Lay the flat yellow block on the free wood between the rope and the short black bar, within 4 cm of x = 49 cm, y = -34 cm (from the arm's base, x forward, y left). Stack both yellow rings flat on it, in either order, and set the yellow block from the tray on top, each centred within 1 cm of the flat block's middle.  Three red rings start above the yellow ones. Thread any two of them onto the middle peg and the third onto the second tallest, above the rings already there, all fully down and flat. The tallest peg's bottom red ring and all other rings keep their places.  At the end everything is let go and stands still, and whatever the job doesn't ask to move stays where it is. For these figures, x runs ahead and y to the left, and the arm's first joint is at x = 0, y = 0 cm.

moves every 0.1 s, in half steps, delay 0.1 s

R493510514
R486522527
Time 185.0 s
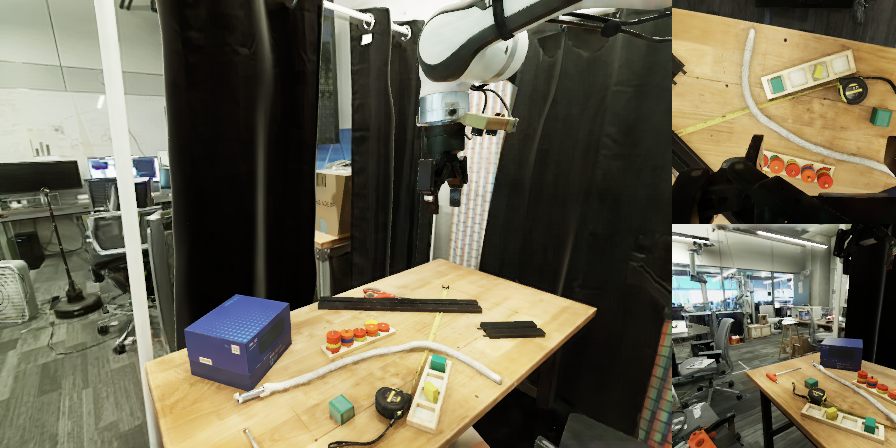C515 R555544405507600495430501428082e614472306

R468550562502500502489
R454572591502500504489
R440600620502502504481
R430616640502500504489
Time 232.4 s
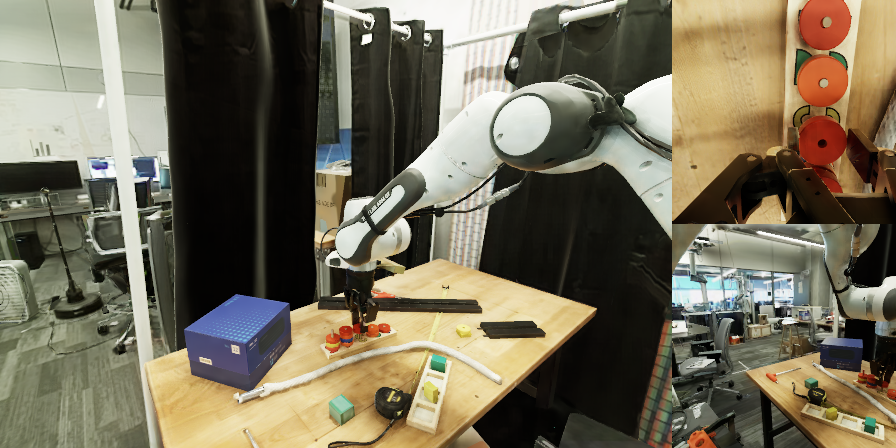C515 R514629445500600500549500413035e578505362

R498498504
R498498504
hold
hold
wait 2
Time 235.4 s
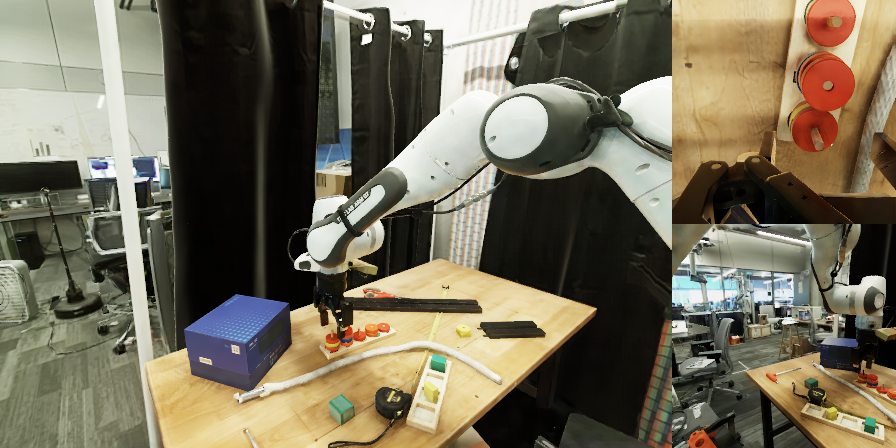C515 R496628434501600499559499419067e572506360

R499512510
R497500508
R498498506
R500498504
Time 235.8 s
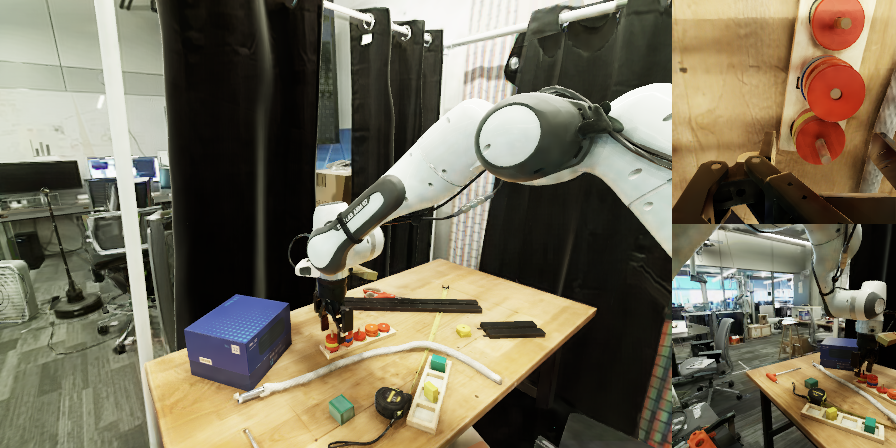C515 R496630435500600499559499419067e571508361

hold
hold
hold
hold
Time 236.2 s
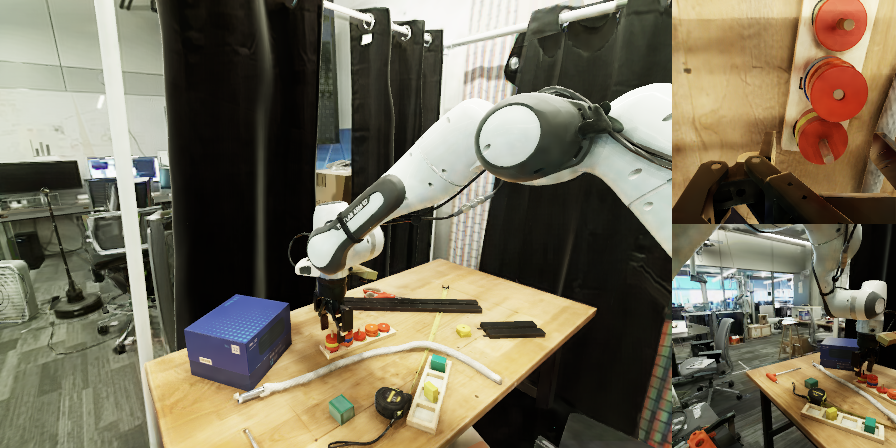C515 R496630435500600500559500419067e571508361

hold
hold
hold
hold
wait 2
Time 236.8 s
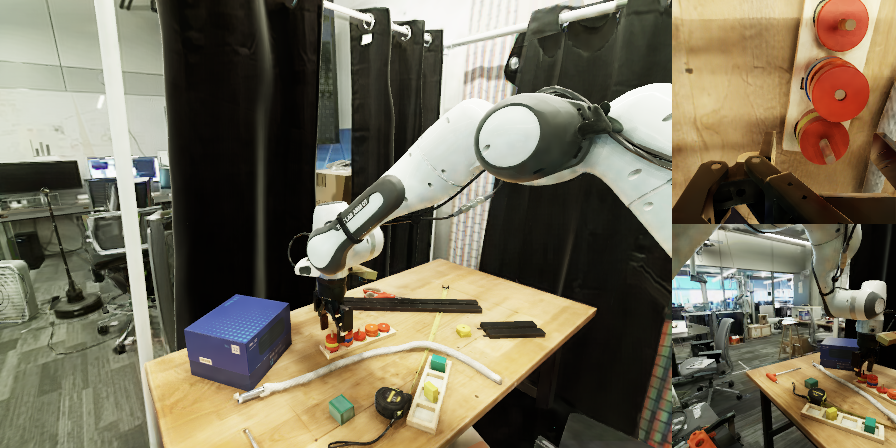C515 R496630436500600500559500419067e571508361

hold
R502500500500500500460
R500498500500500500460
R500498502500500500460
R500498500500500500466
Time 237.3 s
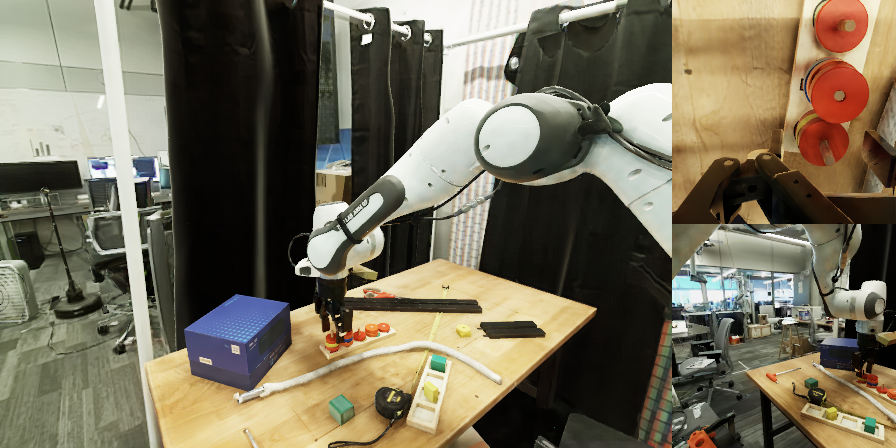C515 R496630436500600500559500419052e571508361

R500496500500500500474
R500496500500500500483
R504488494498500500487
R511480489496500498487
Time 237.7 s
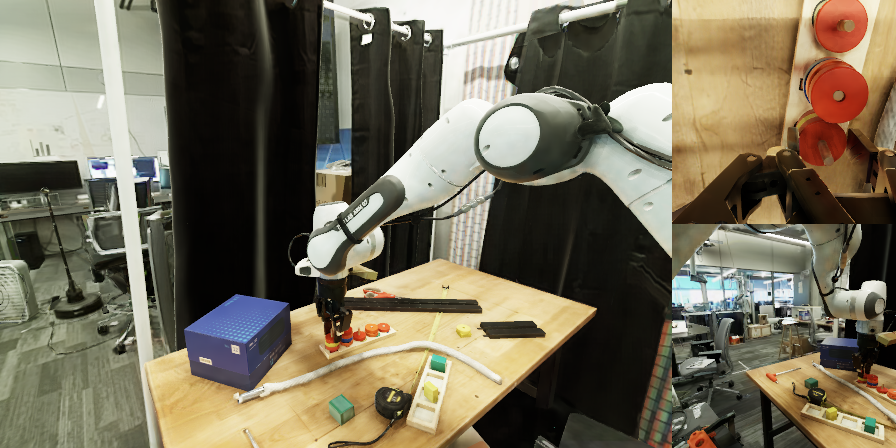C515 R496630436500600500559500419035e571508361

R511470487496500498487
R511460487
R511452487
R511448485
R511448485
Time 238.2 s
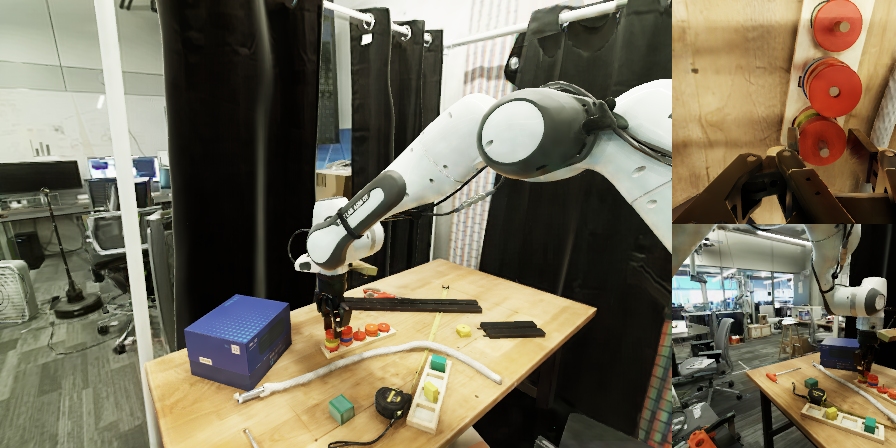C515 R496627436501600501559500419035e571507360

R511448483
R521454487
R530458494494504500490
R557474514496510500490
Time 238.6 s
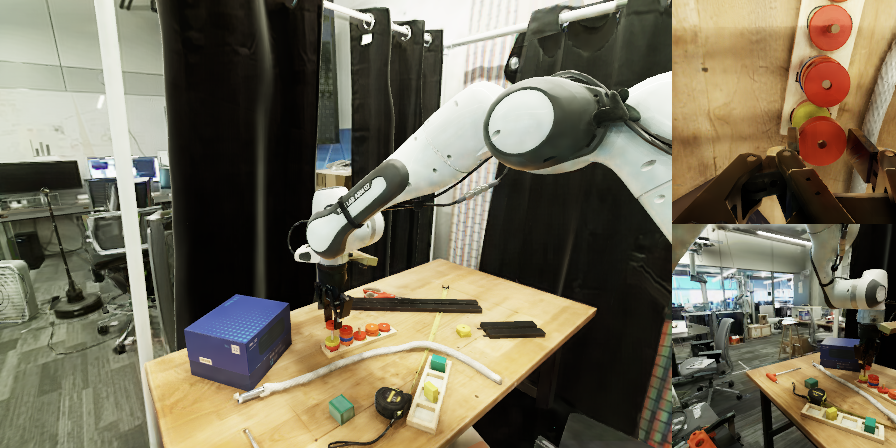C515 R497621437501600502559501419035e573504358

R582486532496516502490
R594504540496520502490
R593518544496522504490
R566528529498516506490
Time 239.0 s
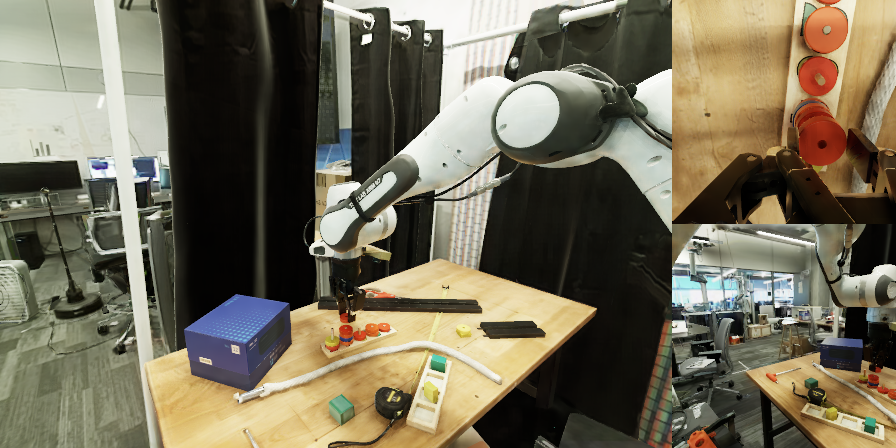C515 R507620443502600502553500415035e576503359

R541534513498510506490
R514532499498504506490
R499530492496502504490
R492520493496502504490
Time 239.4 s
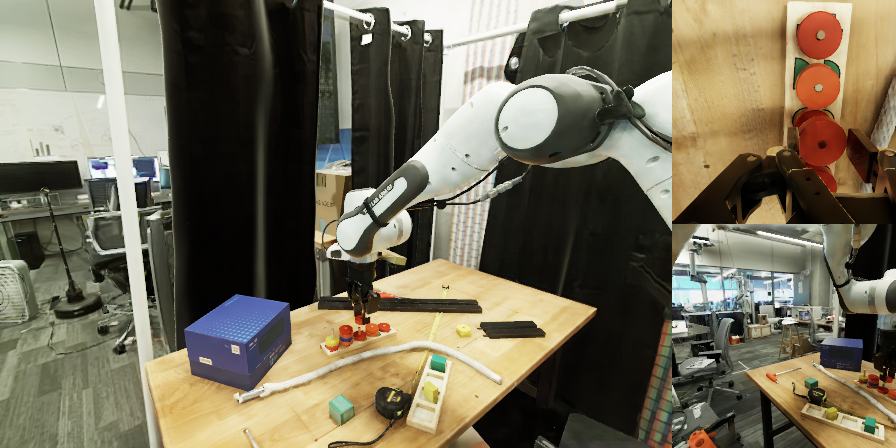C515 R516624447502600502548501412035e579503361

R490512495
R490504497
R490502497
R490500497
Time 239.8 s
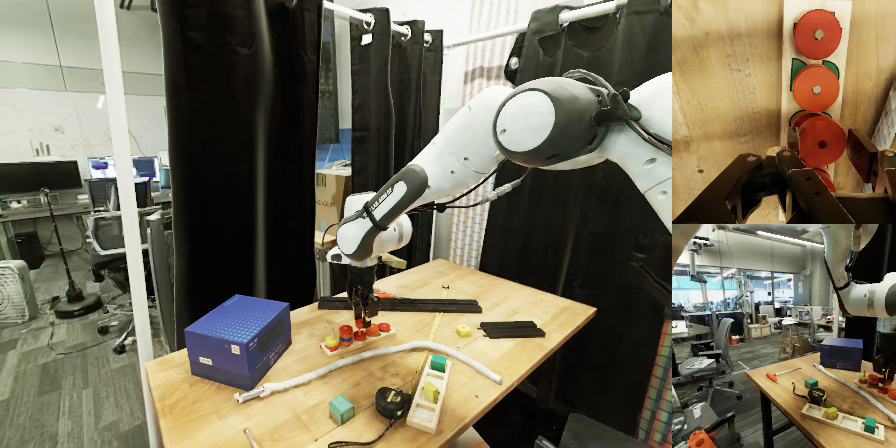C515 R516626446502600502548500412035e578503361

R492500499
R492500499
R494500502
R496500502
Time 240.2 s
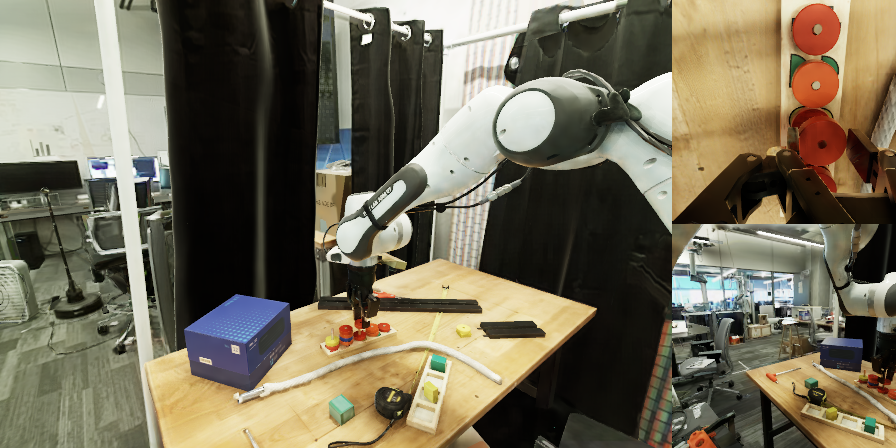C515 R515626446501600501547500412035e578503361

R498502504
R498502504
hold
hold
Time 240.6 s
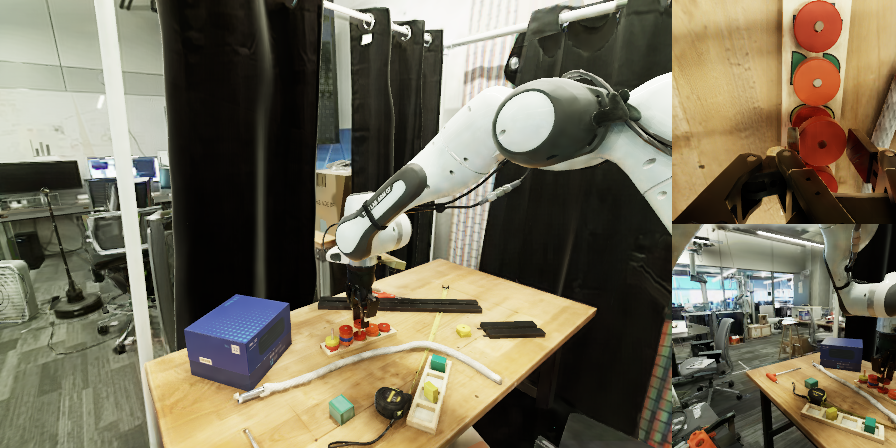C515 R515626446500600501547500412035e578504361

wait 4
R500500500
R498502502
hold
hold
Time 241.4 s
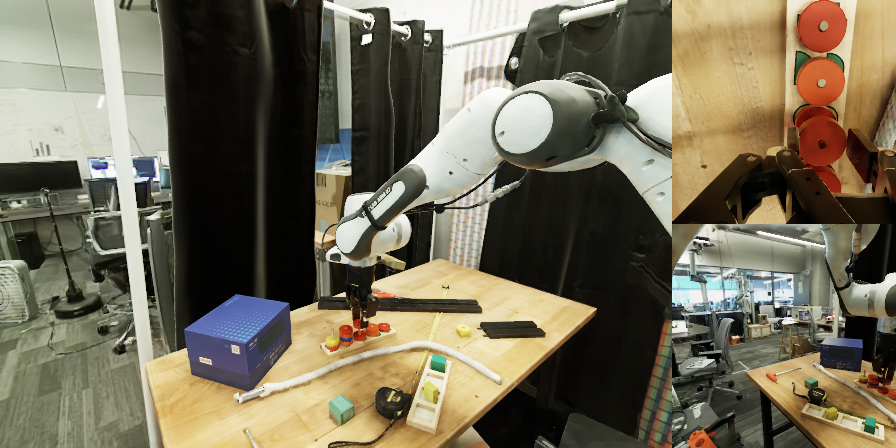C515 R514627446500600501547500412035e578504362

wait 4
R502500498
R502504498
R502506496
R504510496
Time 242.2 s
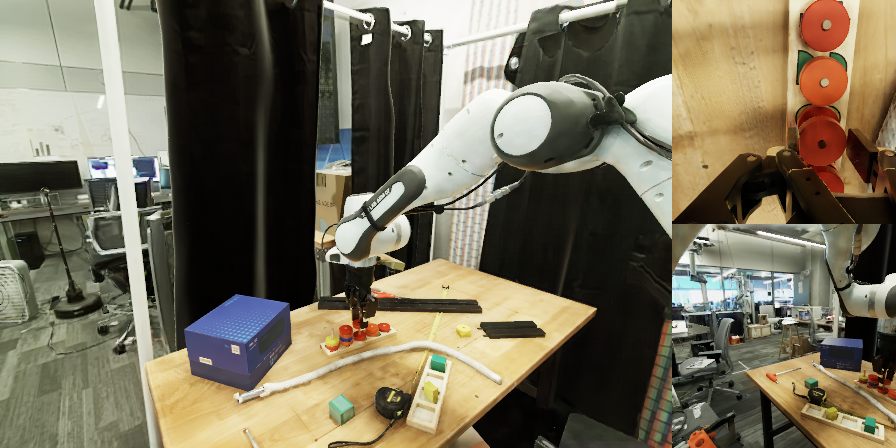C515 R514627446500600501547500412035e578505362

R502510498
R500512502
R500512502
R500512502
R500512500
R500512500
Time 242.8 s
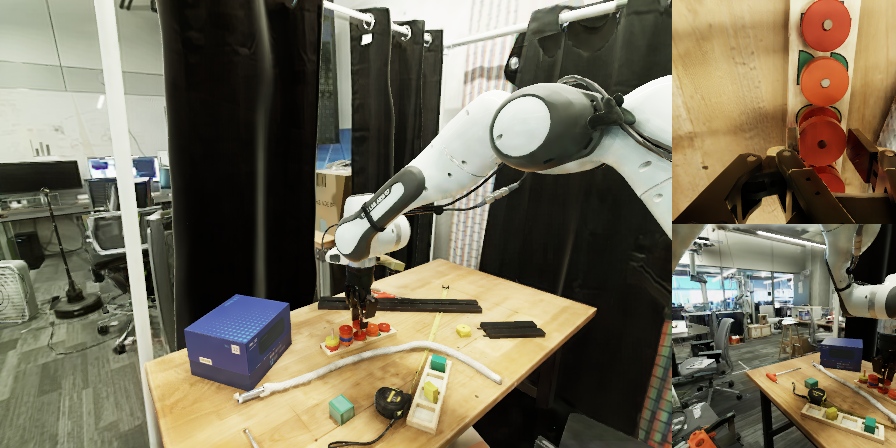C515 R514627447500600500547500412035e578505362

R502512500
R502512500
R502512498
R502512498
R502512498
R502512498
R502512498
R502512498
R502512498
R500498500
R500486500
R500486498
R502484496
R502488496
R502490496
R502492496
R502496496
R502496496
R502494496
R502494496
R502494496
R502496496
R502496496
R502494496
R502496496
R502496496
R502496496
R502496496
R502496496
R502496496
R502496496
R502496498
R502496498
R502496500
hold
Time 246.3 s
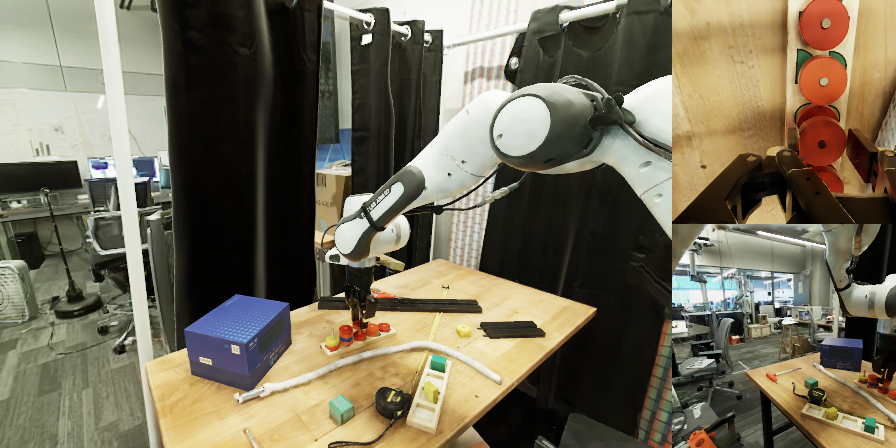C515 R514627446500600500547500412035e578505362

hold
hold
hold
hold
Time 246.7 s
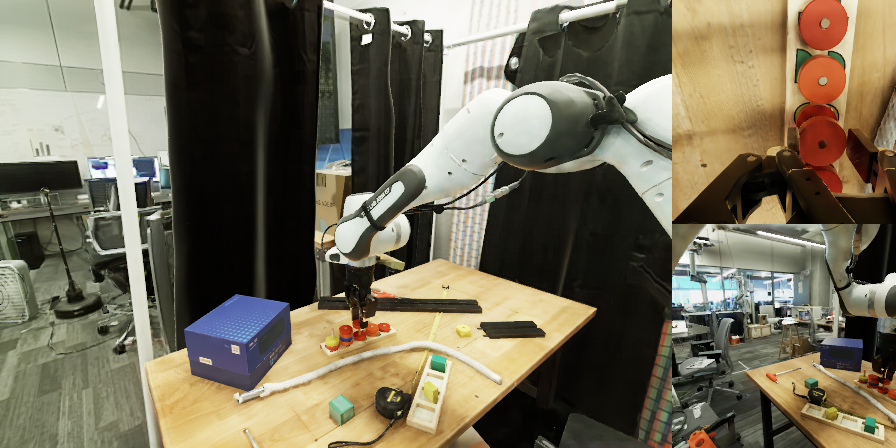C515 R514627446500600500547500412035e578505362

hold
R502504500
R502506500
R502510500
R502512500
R500512504
R497514508
R497512508
R497512508
R497512508
R497512508
R497514508
R497512508
R497512508
R497512508
R497512508
R497512508
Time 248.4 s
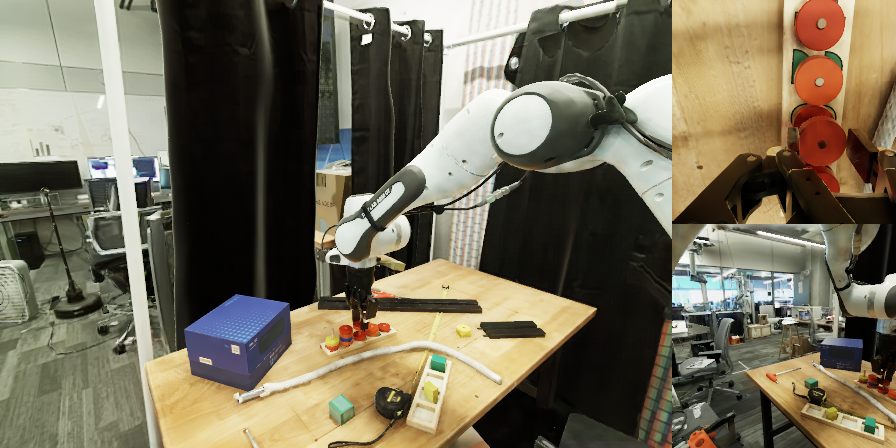C515 R514627446500600500547500412035e578505362

R498512506
R496504504
R494492506
R494486506
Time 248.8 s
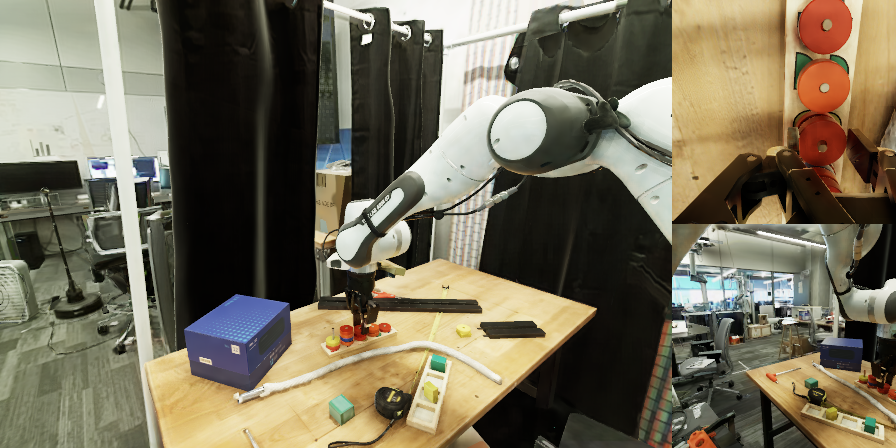C515 R515631446501600500547500412035e578506363

R496486504
R498490500
R502494496
R502496494
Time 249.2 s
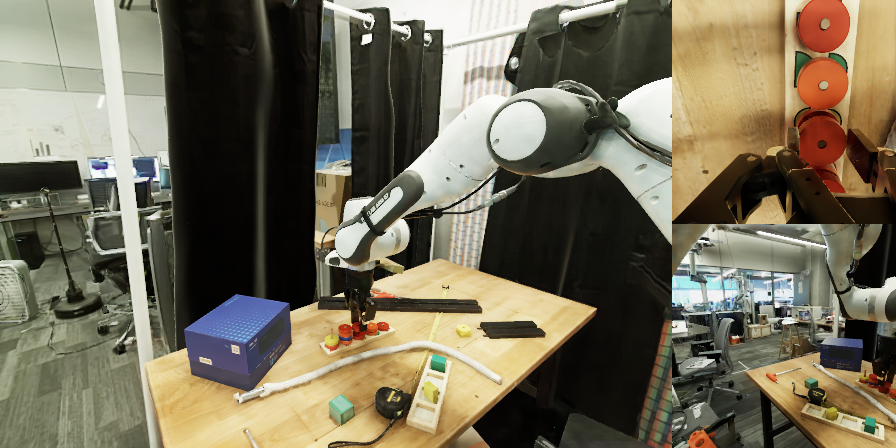C515 R514629447500600501547501412035e577506363

R504496494
R504496494
R504496494
R502496494
R502496496
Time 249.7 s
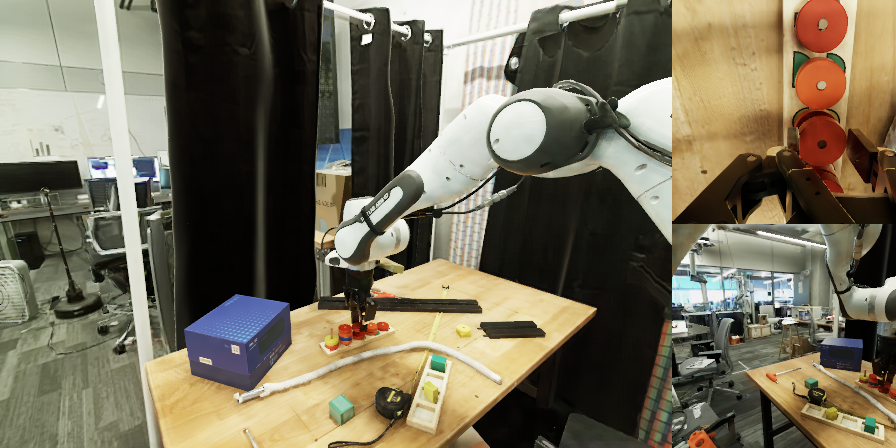C515 R514629447500600501547500412035e577506363

R502498496
R502498496
hold
hold
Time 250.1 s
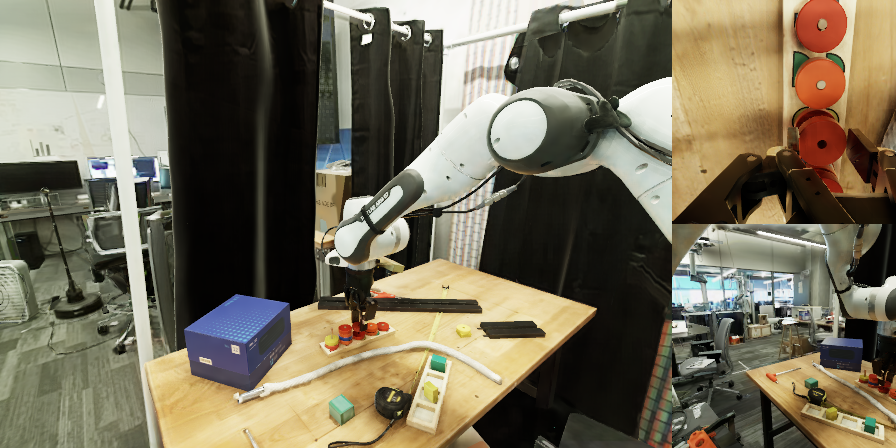C515 R514629447500600500547500412035e578506363

hold
R502508496
R502516494
R502522494
R500526494
R498522498502500502515
R498518502502500502515
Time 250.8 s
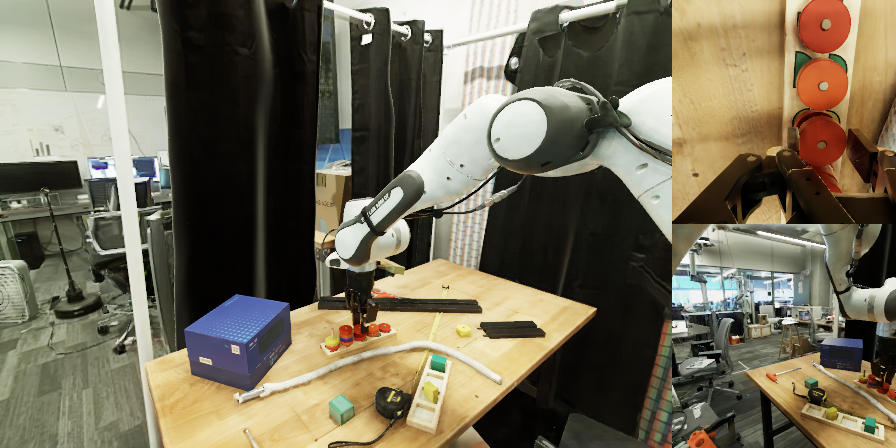C515 R515630445501600499547499412035e577506363

R496516506504500502515
R495512508504500502509
R493494508
R493476508
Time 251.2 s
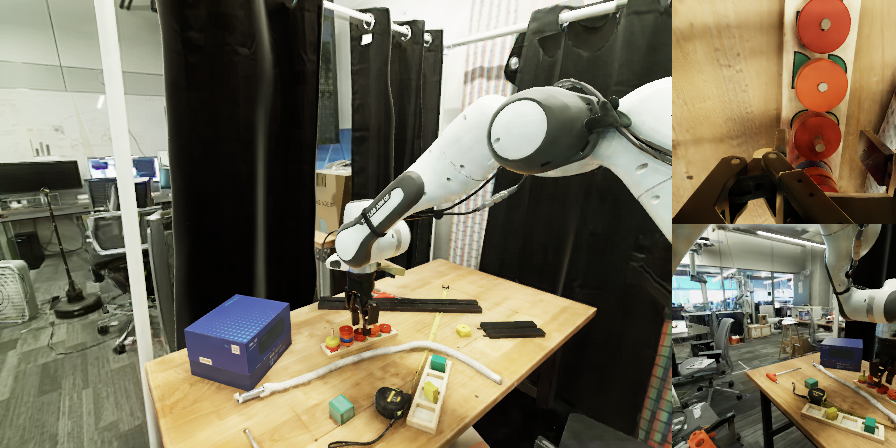C515 R515631445501600499547499412050e577506363

R478444499504496502507
R463414487502492502507
R434420468500486502515
R409438450500482500509
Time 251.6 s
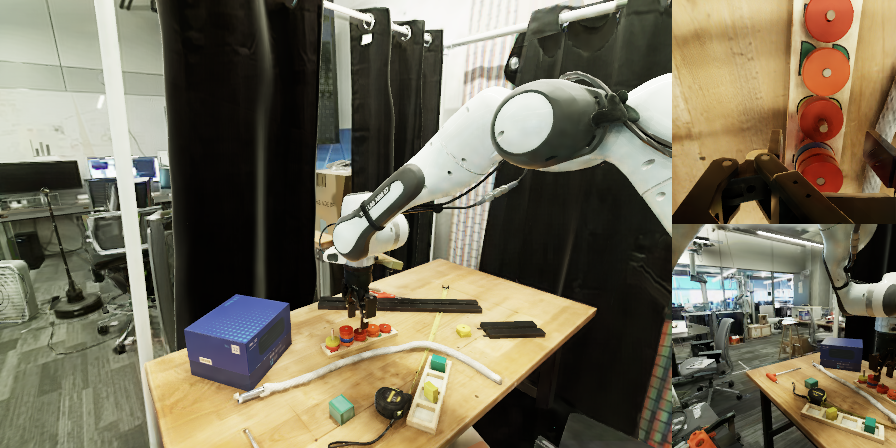C515 R512624444500600501548501413058e577504361

R407494450500480500508
R417544456498482500500
R447574476498488500500
R470588498
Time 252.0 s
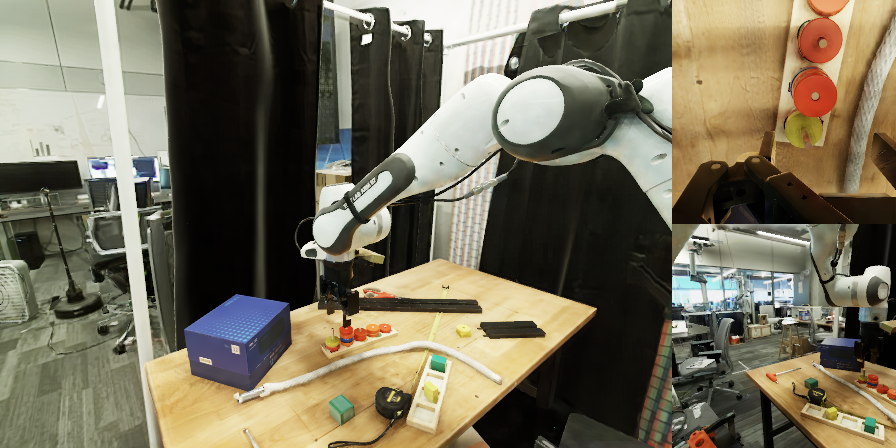C515 R499621435501600501557500418067e574502357

R483578517
R486560523
R486536523
R484518523
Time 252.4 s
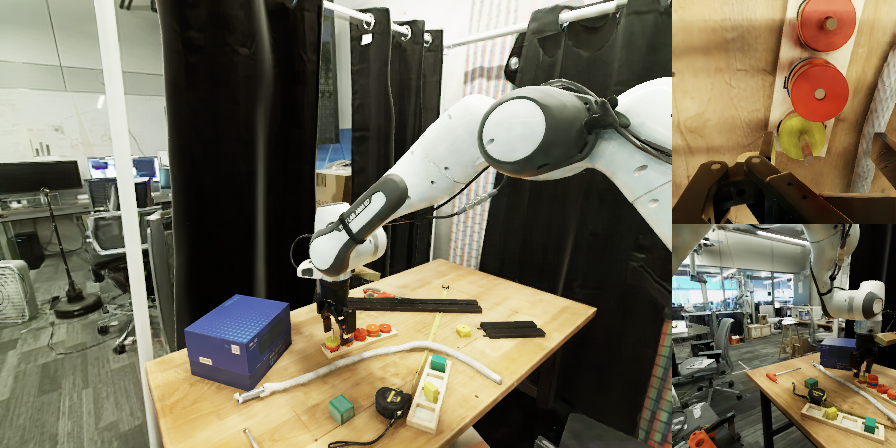C515 R498631433501600500558499419067e571507359

R485510521
R487506521
R489508519
R489510517
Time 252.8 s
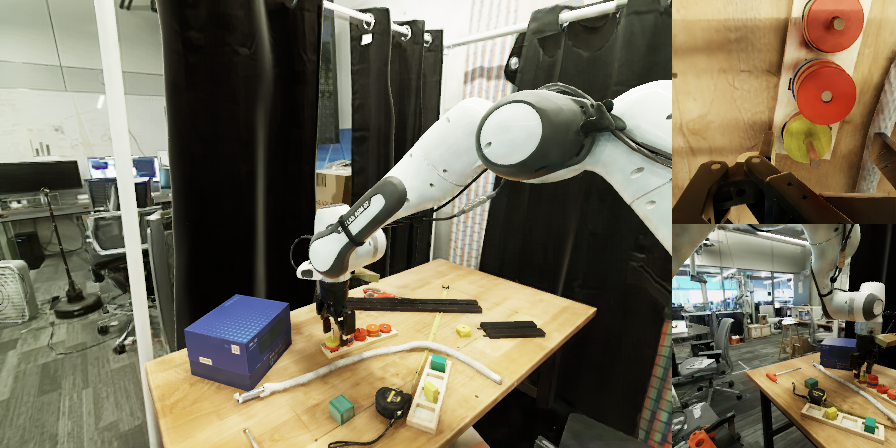C515 R497631434501600500558499419067e571508360

R491510515
R493510512
R496506506
R496502502
